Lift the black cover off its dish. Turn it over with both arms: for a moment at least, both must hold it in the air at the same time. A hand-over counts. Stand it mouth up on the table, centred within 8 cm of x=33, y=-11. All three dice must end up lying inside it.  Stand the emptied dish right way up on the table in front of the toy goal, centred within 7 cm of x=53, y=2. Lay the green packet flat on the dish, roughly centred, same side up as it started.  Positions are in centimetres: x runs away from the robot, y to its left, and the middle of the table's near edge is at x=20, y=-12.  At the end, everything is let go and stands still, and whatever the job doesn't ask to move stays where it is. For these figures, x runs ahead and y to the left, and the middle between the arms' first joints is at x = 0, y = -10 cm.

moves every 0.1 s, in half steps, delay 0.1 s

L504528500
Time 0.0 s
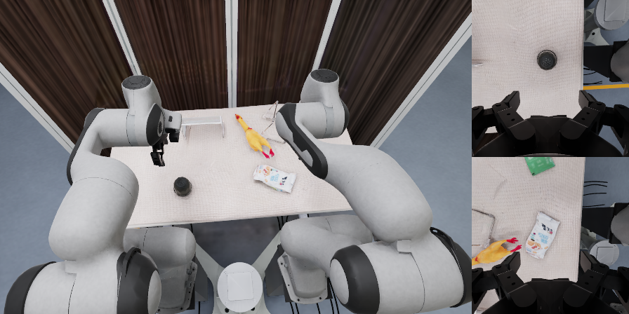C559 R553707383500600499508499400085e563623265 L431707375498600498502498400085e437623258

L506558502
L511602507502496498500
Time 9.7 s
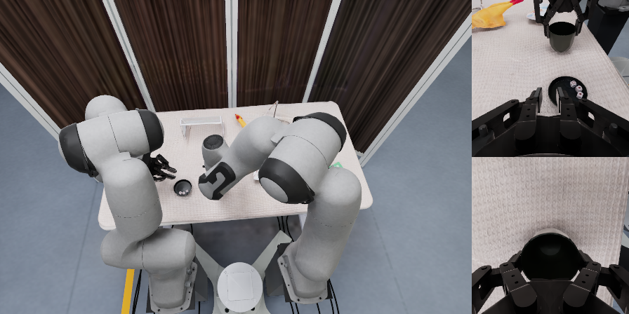C559 R478771377501600500506500400071e531623323 L427765387579561497496500400022e426629338

hold
hold
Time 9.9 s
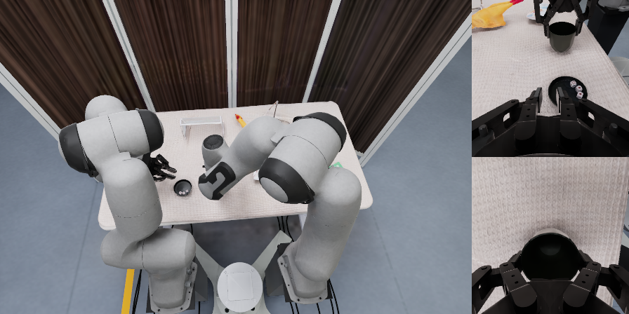C559 R478771377500600500506500400071e531623323 L427765387579561497496500400022e426629338

R500498500500500500514 L516516501
R500498500500500500514 L532532501
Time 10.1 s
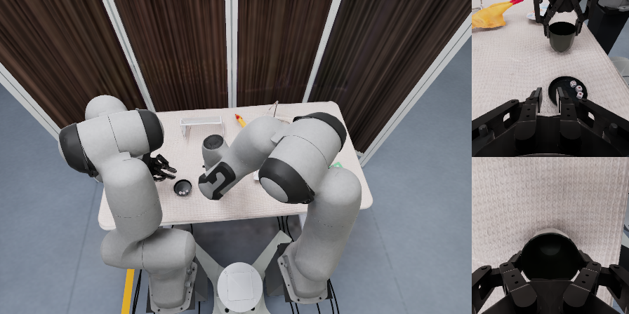C559 R478771377500600500507500400071e531623323 L427766387579561497496500400022e426630339

R500474500500500500514 L540542499
R502452500500500500508 L534536499
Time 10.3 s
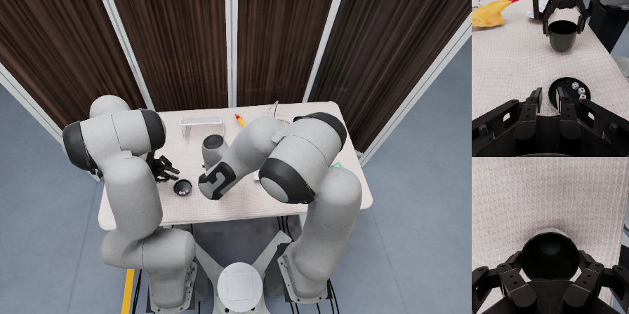C559 R477770377500600500507500400085e533622322 L432771387579561496496500400022e427631341

R516424501 L520524502
R532416501 L512520499
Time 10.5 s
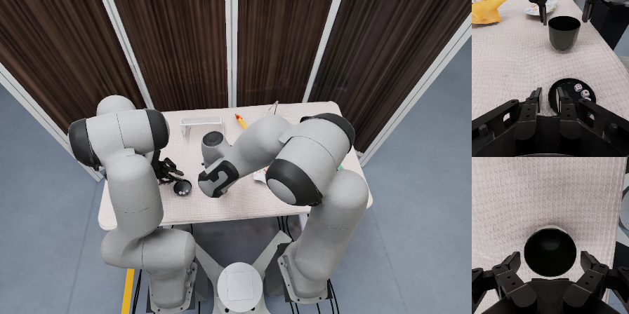C559 R478763377500600500507500400085e538620319 L435773387579561497496500400022e428633343

R544428502 L510520499
R548442502 L512520501
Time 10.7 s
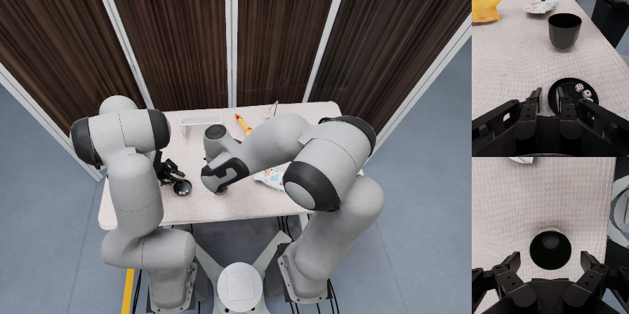C559 R482754377500600500507500400085e546617315 L436776387579561497496500400022e428634345

R538466501 L508512503500500502478
R526476500 L502504502500500502478
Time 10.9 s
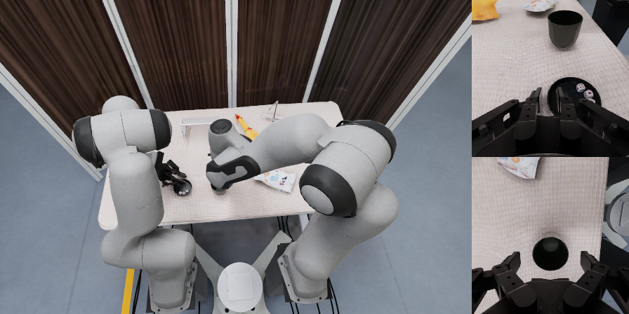C559 R485751377500600500506500400085e551616312 L437777387579561497496500400020e428634345

R510490499 L498498502500500500482
R504498500 L500496500500500500490
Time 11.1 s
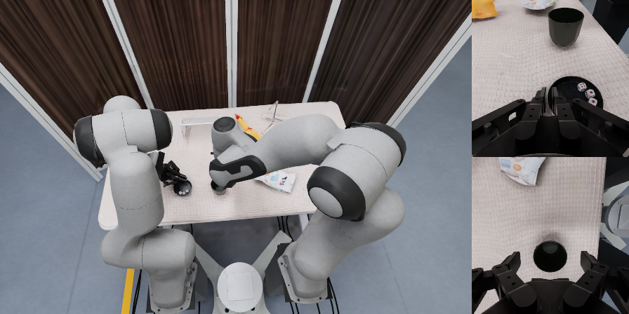C559 R487749377500600500506500400085e553616311 L437778387579562497496500400007e429635346

hold
hold
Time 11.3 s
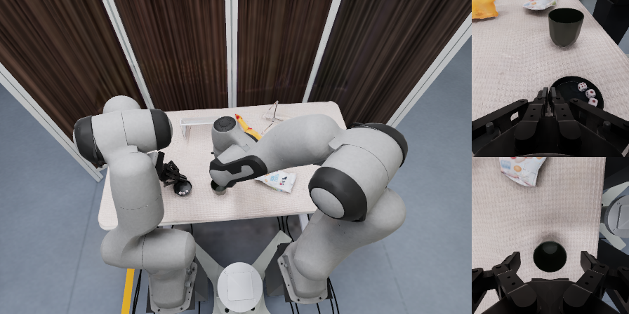C559 R487748377500600500507500400085e554616310 L437777387579562497496500400005e428635346

hold
hold
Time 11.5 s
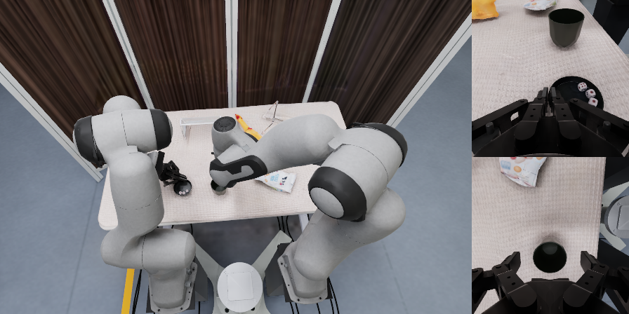C559 R488749377500600500507500400085e554616311 L437777387579562497496500400005e429634346

hold
hold
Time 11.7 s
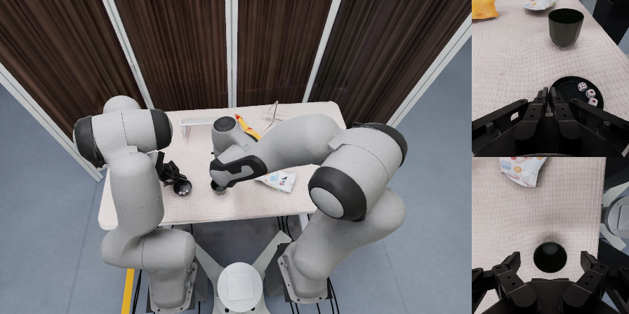C559 R488749377500600500507500400085e554616311 L437777387579562497496500400005e429634345

hold
hold
R518492524496510504460 L502470502
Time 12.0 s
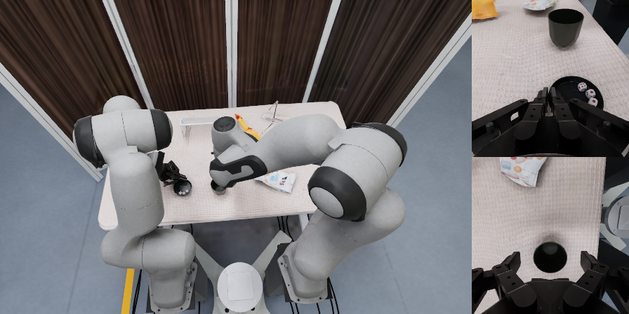C559 R488749377500600500506500400085e554616311 L437777387579562497496500400005e429634345

R538484545493520509460 L504440504
R568470574487530515460 L521414516489484509496
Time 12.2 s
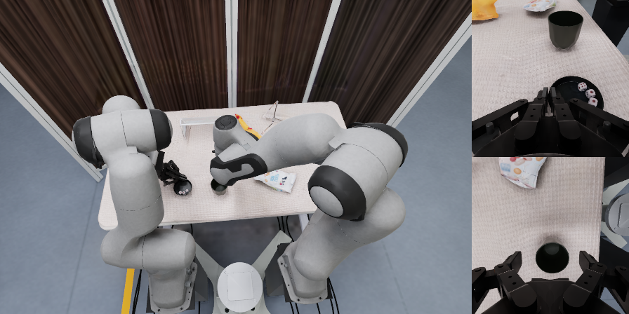C559 R491747382497600498499498400072e555616311 L437772388579562496496500400005e429631341

R579462581484538521460 L536416523478468520496
R594454572482542523460 L554428527476464528496
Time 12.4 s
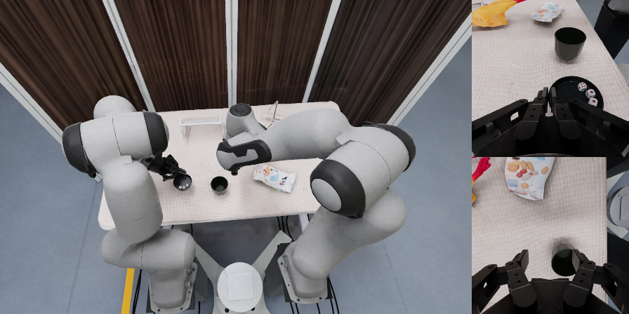C559 R500744391490599494484492402053e558616312 L440763390575566500508492401005e430624330

R601454561482540521469 L556432529476464528496
R610452527482542523478 L544448524474462526496
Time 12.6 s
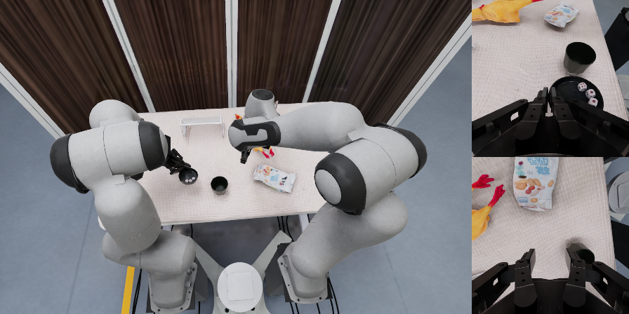C559 R511739398482598490470484406034e562616311 L446755393568574504522484404005e431619319

R613450512482544525488 L541458519474462526496
R618452478484542523500 L539478509474462528496
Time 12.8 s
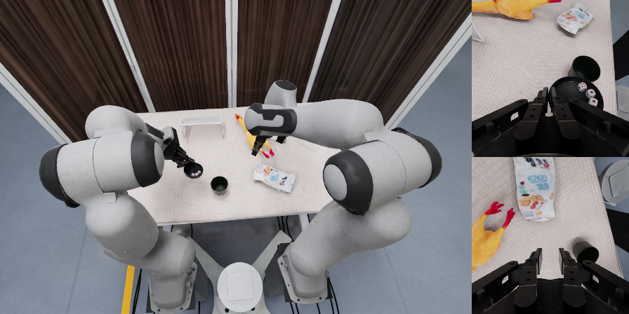C559 R519736400474596488459478412023e566616309 L449751395562578505533479408004e431617312

R614456457484540521500 L538488507476462528496
R595464448487534517500 L534498497474462528496
